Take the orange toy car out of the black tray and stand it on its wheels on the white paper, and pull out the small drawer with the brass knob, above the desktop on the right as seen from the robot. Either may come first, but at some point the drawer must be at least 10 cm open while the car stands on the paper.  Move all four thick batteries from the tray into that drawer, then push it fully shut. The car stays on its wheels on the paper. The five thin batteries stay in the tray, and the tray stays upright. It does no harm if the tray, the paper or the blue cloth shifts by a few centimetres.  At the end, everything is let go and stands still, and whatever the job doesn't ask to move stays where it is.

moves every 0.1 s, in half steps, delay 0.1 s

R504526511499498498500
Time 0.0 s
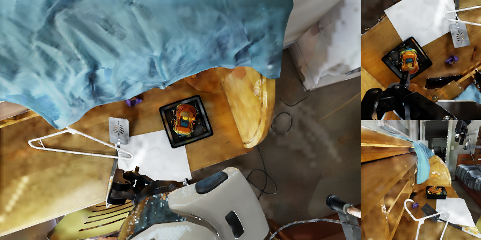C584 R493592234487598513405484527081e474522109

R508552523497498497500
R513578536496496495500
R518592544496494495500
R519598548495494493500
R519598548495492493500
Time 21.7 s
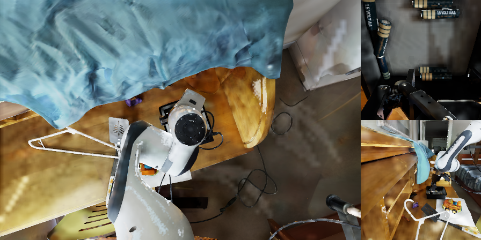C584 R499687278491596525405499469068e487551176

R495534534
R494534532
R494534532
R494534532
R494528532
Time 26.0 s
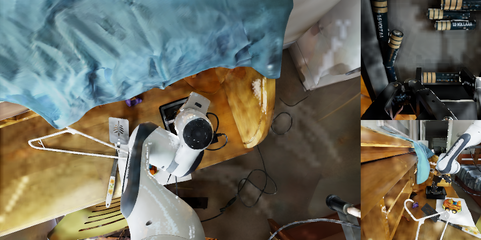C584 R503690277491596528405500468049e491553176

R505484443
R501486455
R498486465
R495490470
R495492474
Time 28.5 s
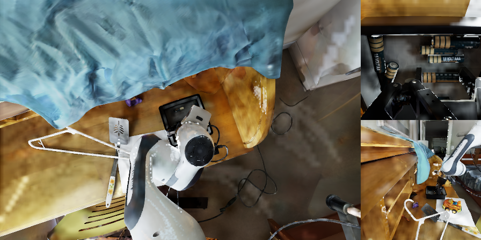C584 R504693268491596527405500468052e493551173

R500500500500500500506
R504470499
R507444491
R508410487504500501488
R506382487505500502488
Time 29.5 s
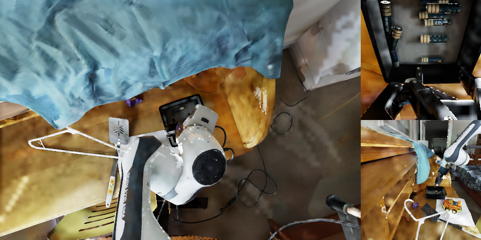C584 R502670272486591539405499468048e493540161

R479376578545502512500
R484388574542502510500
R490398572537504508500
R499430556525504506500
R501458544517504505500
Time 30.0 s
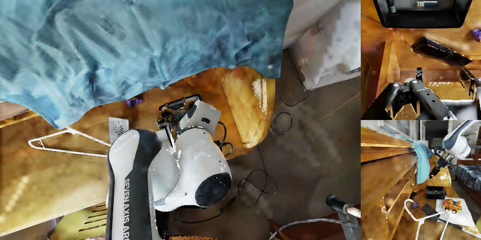C584 R497650282480578559405500468048e497537154

R505480537510502503500
R507488531507502502500
R507488531507502502500
R509488531507502502500
R508490527507502502500
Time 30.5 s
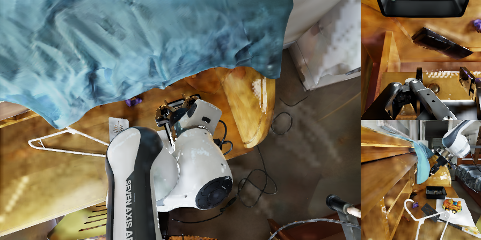C584 R497647284479576562405500469048e499537153

R505494519
R502498510
hold
hold
R499498496
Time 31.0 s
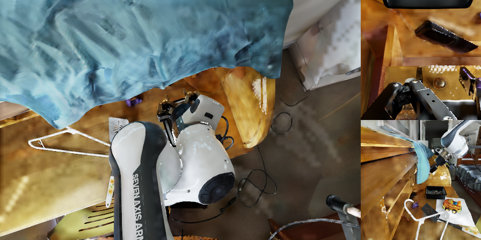C584 R498646287479574564405500469048e501539154

R499498496
R501498496
R501498496
R501498496
R501498496
R501498496
R501498496
R501498496
R501498496
R501500496
R501500496
R500502494
R498502494
R498504494
R499502496
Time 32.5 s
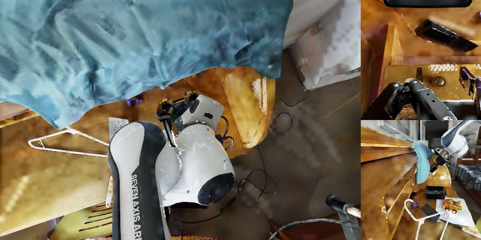C584 R498645287479574564405500469048e501538154

hold
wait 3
R493504515
R487508530
R479510548
R474510563
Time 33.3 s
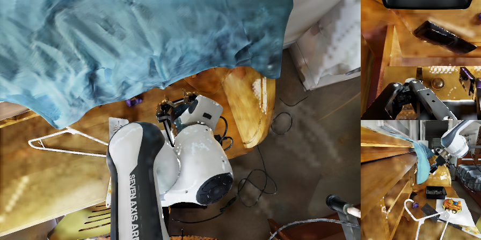C584 R497646287480574564405501469048e500538155

R471512574
R473516578
R483518564
R492518548
R498516535
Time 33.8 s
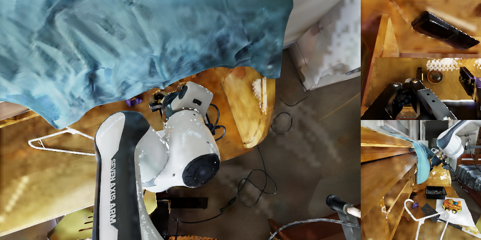C584 R492646294480574564405502469048e497540160

R501514527
R501512525499502503460
R496512525499502503460
R495512523499502503460
R495510517499500503464
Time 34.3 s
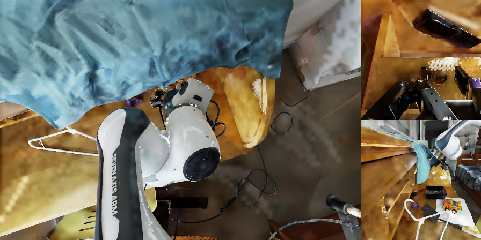C584 R493647297480574564405501469031e497542162

R499506509501500502473
R499504503501500502477
R508504474499500503477
R516504450499500503477
R525504421
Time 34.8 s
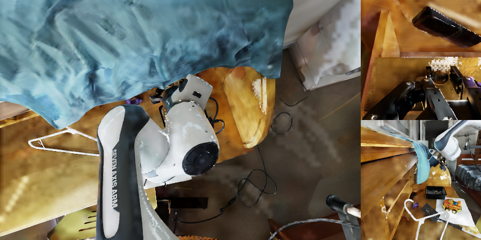C584 R493647298480574564405500469024e498543163

R533504397
R528504407
R531504404
R530504406497502492490
R529504409499502492490
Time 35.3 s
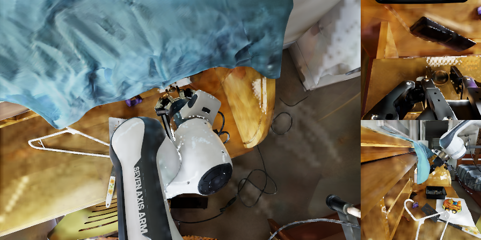C584 R495647289476573564405497468024e504541156

R526504418498502490490
R524504425497502491490
R522504431497502491490
R521504435497502491490
R520504438497502491490
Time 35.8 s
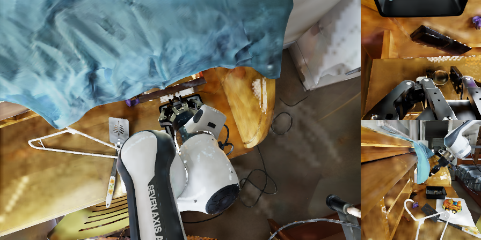C584 R498647282476573564405496468024e507539150

R519504440497502491490
R520504442497502491490
R518504443498502490490
R516504445498502490490
R515504452498502490490
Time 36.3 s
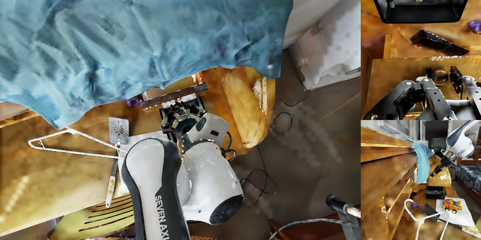C584 R499647277475572564405496468024e508538147

R513504459497502491490
R511504466497502491490
R509504467497502491490
R509504467497502491490
R509504467497502491490
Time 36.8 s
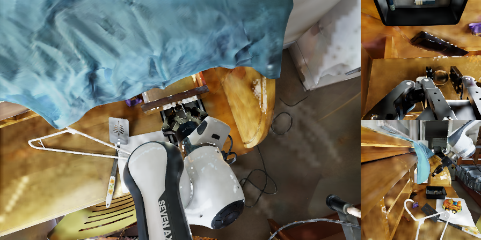C584 R500647276476572564405496468024e509538145

R510504469497502491490
R508504474497502491490
R506504481497502492490
R502504489
R501504496
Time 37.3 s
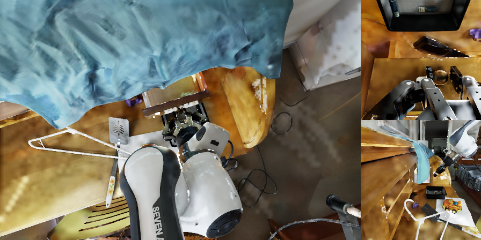C584 R501647273479574564405499470024e506536144

hold
R497504503
R498504505
R498504505
R498502501501498502519
R499502498501498502519
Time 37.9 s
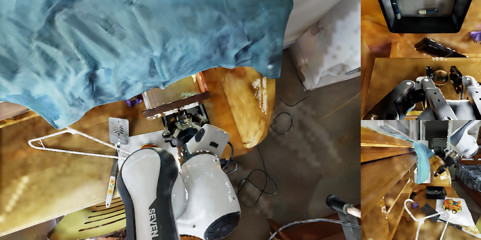C584 R501647271481575563405501470024e505535144

R499502498501498502519
R499496503503498503511
R504474488503498501523
R509454471501498502520
R515480459486498497518
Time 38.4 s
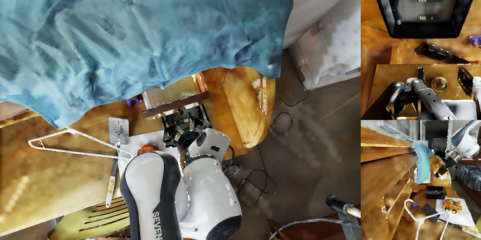C584 R502648268481575563404500470049e505534143

R518510451469496490509
R512546464464496488500
R503562480466498487500
R496570495471500489500
R493580509478500493500
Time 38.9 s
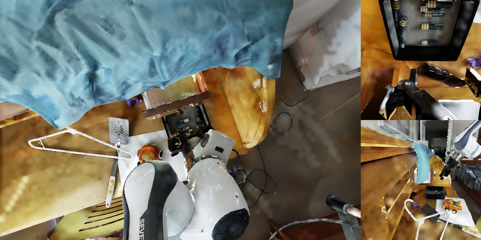C584 R506655261484585550405501468063e497532143

R494582519484502497500
R494580530489502500500
R497570539494502500500
R500546542
R501538544
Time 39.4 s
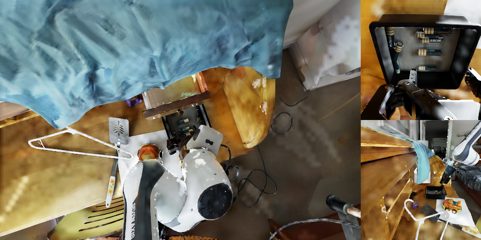C584 R505670259487590541406501467063e498536152

R500530542499502503500
R500528540
R499524539
R499522539498502501500
R498520537
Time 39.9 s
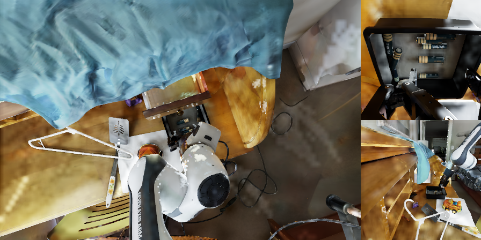C584 R505676261486591539406500467063e500540157

R498520537
R498518535
R500516534
R501510533
R501506532
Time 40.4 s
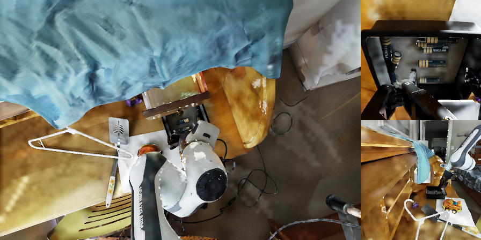C584 R505679262486591538406500467063e501542159

R501502532
R500500530
R500498530
R500498530
R499500526
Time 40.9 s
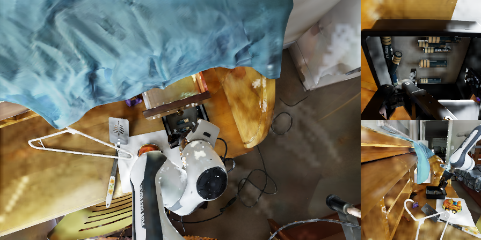C584 R505680263487591539406500467063e501543160

R498502518
R499504509
hold
hold
R501498496
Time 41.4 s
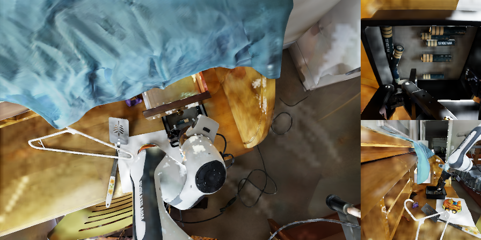C584 R505680266487591539405500468063e501544162

R499496496
R499496496
R499496496
R499496496
R499496496
R499496496
R499496496
R499496496
R499496496
R499496496
R499496496
R499498496
hold
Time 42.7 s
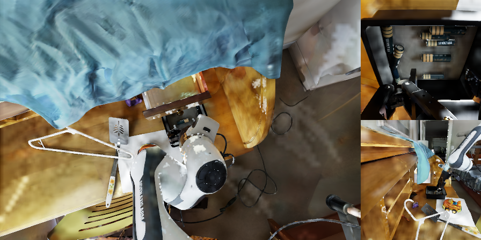C584 R505680266486591539405500468063e501544162

R499502496
R499502496
R498520501
R496538508
R497538510
R497548516
R499552526
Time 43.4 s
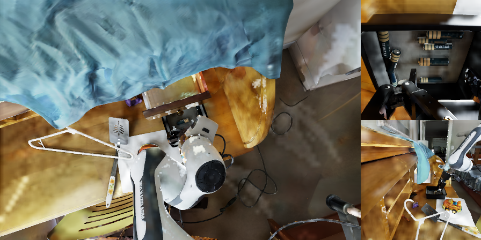C584 R504682265486591538406499467063e502545162

R501550532
R502548535
R504544535
R506538534
R508536533
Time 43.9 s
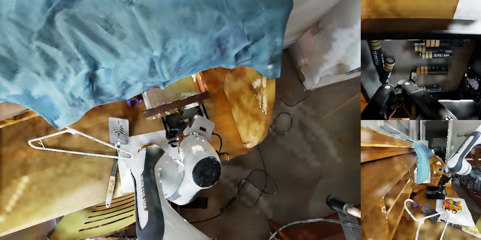C584 R503688266485592537406498467063e503548166

R507534531
R507536531
R508532529
R508528527
R509522524
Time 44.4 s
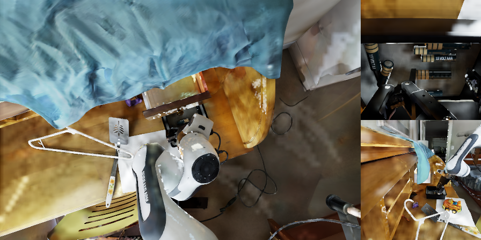C584 R502691267485592537406498466063e504551168

R508518523
R507518521
R507518521
R507518519
R505516513501502497460
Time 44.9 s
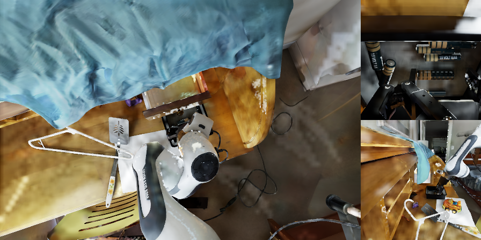C584 R503692269486591538406499467063e504552169

R503508509499502498460
R499502504500500500460
R501500496498500501460
R500500494498500501460
R499500492498500501460
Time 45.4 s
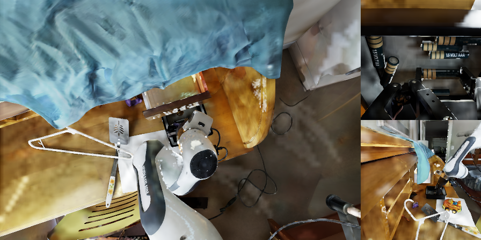C584 R503693271487591539405500468049e504554171

R499500492498500501460
R499500492
R499500492
R499500492
R499500492
R499500492
R499500492
R499500492
R499500492
R499500492
R499500492
R499500492
R499500492
R499500492
R499500492
R504476482
R507450472
R511424464
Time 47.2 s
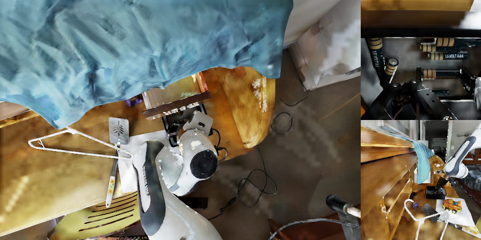C584 R504693270487591538405500468049e503552170

R512398464
R506372470
R499356473506500500490
R492336477509500501490
R486324479511500500490
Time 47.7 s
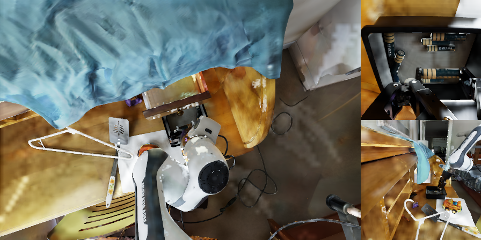C584 R506680264486592537405499468049e502544161

R486316479513498500490
R487314477515498499490
R483316487514496497490
R480320497514496497490
R472358527516496496490
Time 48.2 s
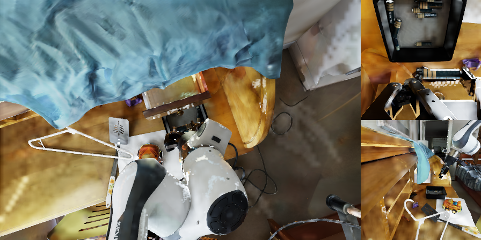C584 R504651262483589543405496470049e489529143

R466392555521498499490
R461424580524498502490
R469450575520498503490
R471468591521498505490
R470480606524498506490
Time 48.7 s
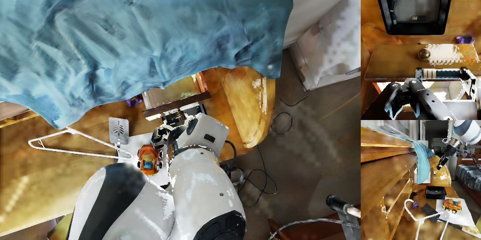C584 R498632267484586549405500470049e478525137

R466488623526500508490
R466514623522500507490
R470536617517500505490
R482534598512500504490
R488542589510502505490
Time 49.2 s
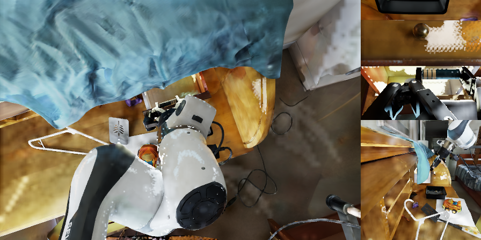C584 R492635280482581555405500469049e486529145

R492544579508502504490
R495542574509502501490
R495526568509502501490
R495520563509502501490
R498520554509502501490
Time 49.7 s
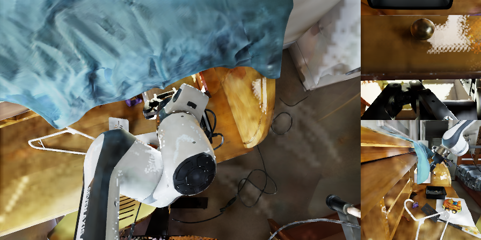C584 R490644287481581556405499469049e492535155

R499516551508502499490
R501512549508502499490
R497514546508500499490
R495514544508502499490
R494512543506502500490
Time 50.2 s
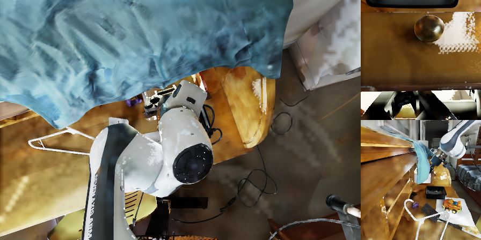C584 R490648290481581556405499469049e494539159

R491512541506502500490
R492506537507500502490
R491502535507500502490
R493498532507500502490
R492496531507500502490
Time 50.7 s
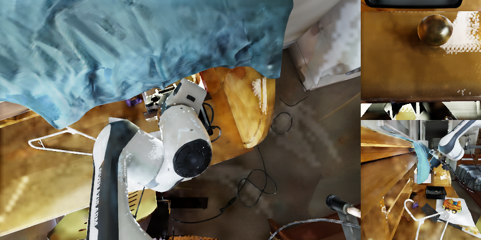C584 R490651292481581556405499469049e495540161

R491494529506500500490
R491492529506500500490
R491492529506500500490
R493492522506500500490
R495492515
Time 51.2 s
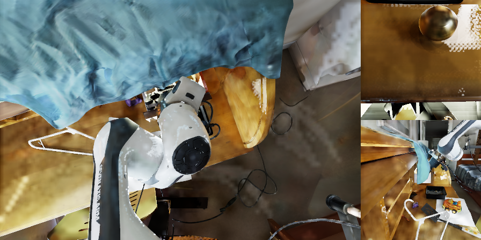C584 R489651294481580557405500469049e495542162

R498494507
R499494503
R499496498
R501496497
R501498496
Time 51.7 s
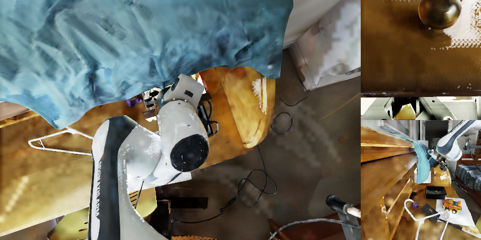C584 R489650296481579559405500469049e495542163

R501498496
R501498496500500500514
R502498495500500500513
R502498495500500500513
R498500494498500501507
R499476479
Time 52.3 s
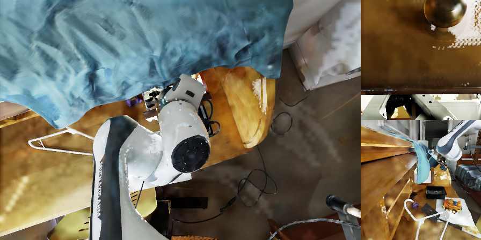C584 R490650297482578559405500470062e496542163

R504452463
R511424443
R519404423
R528404401490498497500
R535414385487498492500
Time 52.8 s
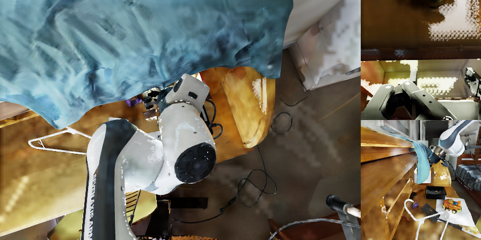C584 R490640293480577560405499470062e494538157

R542448374474498488500
R542476370467498484500
R540496381465500485500
R545518388462502484518
R547534394460502484518
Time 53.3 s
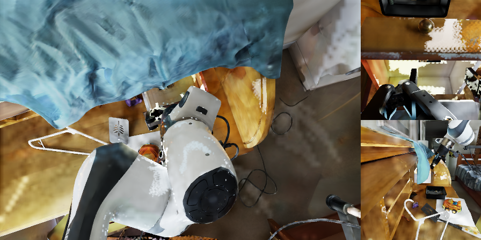C584 R495632276483586548406500466063e485528143

R543538408466504487516
R538554427473504491507
R532568442480504492500
R529582449481504494500
R521566465486504497500
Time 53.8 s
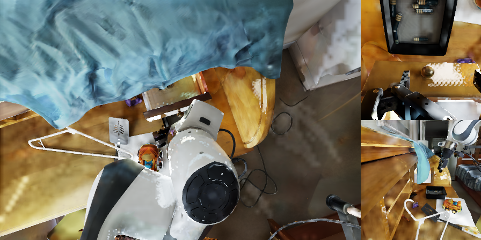C584 R501641263489594532406501465080e484527141

R519574476489504498500
R520580484490504497500
R521592486490504495500
R517576489492504496500
R518580491492504496500
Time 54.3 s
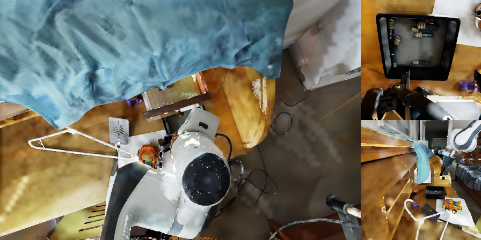C584 R503655258491597524406500465080e489530146

R518578491492504496500
R520578491492504496500
R519572493492504496500
R518552498495504498500
R517542500497506497500
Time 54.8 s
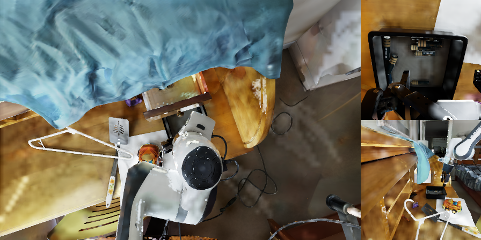C584 R504669255492598518407499464080e494534152

R518534504497506497500
R519530506497504497500
R519528506497504497500
R519526506
R519524506499504496500
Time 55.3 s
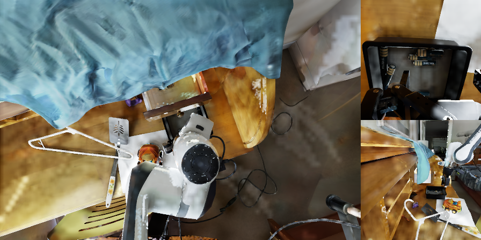C584 R504674254493598516407499464080e496537155

R519524506499504496500
R517524507499504496500
R518520508499506496500
R518514508499506496500
R518508508
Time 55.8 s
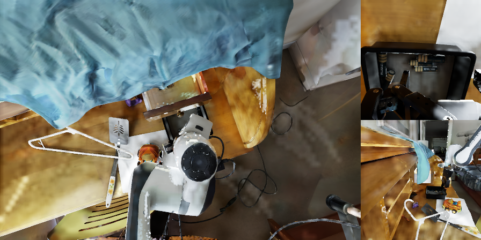C584 R504678253493599515407499464080e497538157

R516504509
R518502508
R518502508
R515504507
R508504505
